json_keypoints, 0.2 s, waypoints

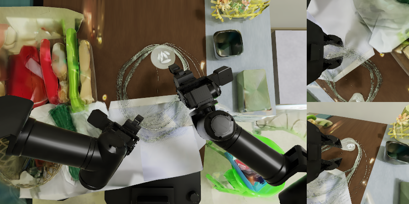R 488 -80 97, 45 20 -87, -79 -36 -49, 41. L 294 67 31, 21 -12 -97, 81 -54 24, 39. Camera 301 -1 852, 11 0 -99, 0 -100 0
{"right": {"points": [433.9, -104.1, 201.3, 511.9, -68.6, 111.9, 463.6, -90.9, 81.8]}, "left": {"points": [269.4, 81.8, 147.4, 318.0, 50.9, 38.1, 270.6, 82.8, 23.9]}}

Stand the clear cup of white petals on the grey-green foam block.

{"right": {"points": [436.6, -102.9, 199.2, 515.2, -67.0, 110.3, 466.3, -89.5, 79.6]}, "left": {"points": [259.5, 80.8, 147.7, 292.0, 60.1, 33.6, 275.8, 70.9, 28.8]}}
